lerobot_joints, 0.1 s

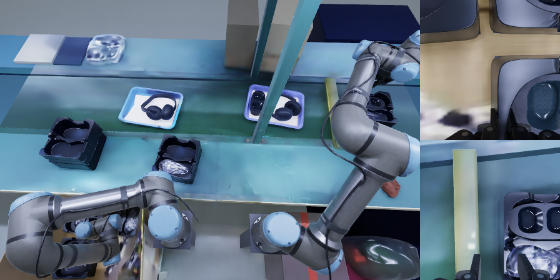R joints -118 -137 -43 -82 94 -22, 688 -708 218, 18 -2 -98, -11 -99 0, 42. L joints 20 -163 -121 12 90 21, -13 634 -346, 4 -1 -100, 100 -1 4, 11. Camera -96 33 1068, 46 3 -89, 5 -100 -1
{"right_j1.pos": -118.0, "right_j2.pos": -137.4, "right_j3.pos": -42.9, "right_j4.pos": -82.0, "right_j5.pos": 94.3, "right_j6.pos": -21.7, "right_grip.pos": 48, "left_j1.pos": 20.4, "left_j2.pos": -162.9, "left_j3.pos": -121.0, "left_j4.pos": 11.6, "left_j5.pos": 89.7, "left_j6.pos": 20.7, "left_grip.pos": 12}

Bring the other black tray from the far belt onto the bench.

{"right_j1.pos": -119.5, "right_j2.pos": -144.5, "right_j3.pos": -37.3, "right_j4.pos": -80.6, "right_j5.pos": 94.6, "right_j6.pos": -23.2, "right_grip.pos": 48, "left_j1.pos": 20.4, "left_j2.pos": -162.9, "left_j3.pos": -121.0, "left_j4.pos": 11.6, "left_j5.pos": 89.7, "left_j6.pos": 20.7, "left_grip.pos": 0}
